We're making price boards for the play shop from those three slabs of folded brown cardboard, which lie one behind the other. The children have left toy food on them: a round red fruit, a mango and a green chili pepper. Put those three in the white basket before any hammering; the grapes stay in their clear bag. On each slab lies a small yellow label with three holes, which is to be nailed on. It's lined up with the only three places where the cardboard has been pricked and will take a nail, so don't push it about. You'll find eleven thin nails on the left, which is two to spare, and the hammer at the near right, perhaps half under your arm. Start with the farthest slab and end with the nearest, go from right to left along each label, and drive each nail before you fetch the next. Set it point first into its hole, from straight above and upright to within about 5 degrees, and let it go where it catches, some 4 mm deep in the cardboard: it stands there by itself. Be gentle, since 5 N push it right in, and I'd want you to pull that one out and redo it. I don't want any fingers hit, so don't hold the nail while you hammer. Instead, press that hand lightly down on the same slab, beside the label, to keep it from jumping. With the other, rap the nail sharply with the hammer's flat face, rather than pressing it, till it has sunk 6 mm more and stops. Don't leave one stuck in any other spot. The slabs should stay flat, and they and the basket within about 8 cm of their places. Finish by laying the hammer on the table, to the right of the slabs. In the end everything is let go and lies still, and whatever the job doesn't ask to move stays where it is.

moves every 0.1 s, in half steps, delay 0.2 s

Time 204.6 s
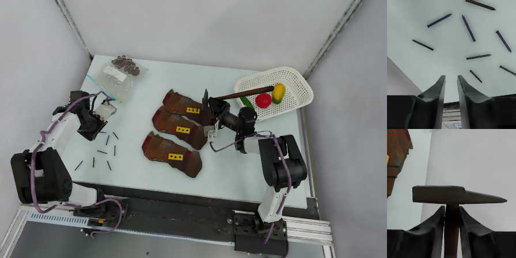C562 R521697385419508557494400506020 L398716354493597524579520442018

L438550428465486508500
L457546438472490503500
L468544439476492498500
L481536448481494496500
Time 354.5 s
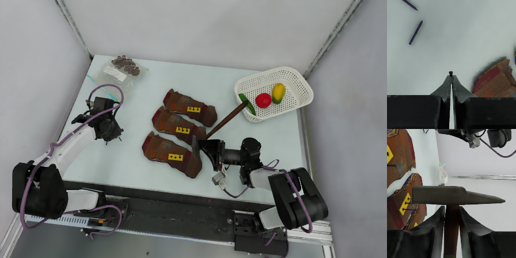C562 R510697336401507513494400502020 L427714357491587548590486541001

L623416526580578518500
L628412515583582510500
L629410507587584503500
L630404495588586495500
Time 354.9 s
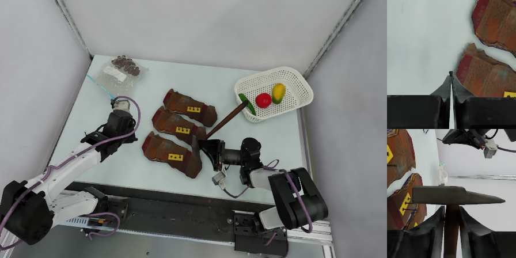C562 R510697336401507513494400502020 L445707356510568572599491496001

L637398482589592487500
L639390468592596478500
L638384454596600472500
L623394443589598469500
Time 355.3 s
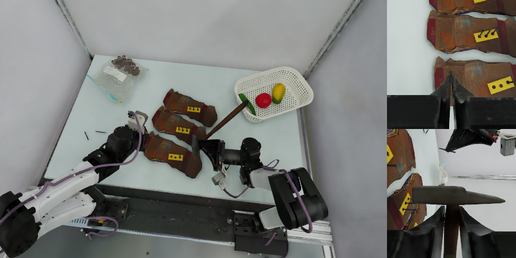C562 R510697336401507513494400502020 L464701351547540579585502448001

L610402434585594467500
L590424438571586469500
L575448444557578472500
L549494469530556481500
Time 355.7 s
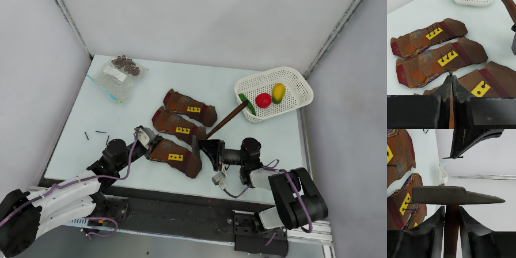C562 R510697336401507513494400502020 L476697345577515562561513422001

L533528487511538487500
L529540489497524494500
L531540489492516499500
L532516483496512496500
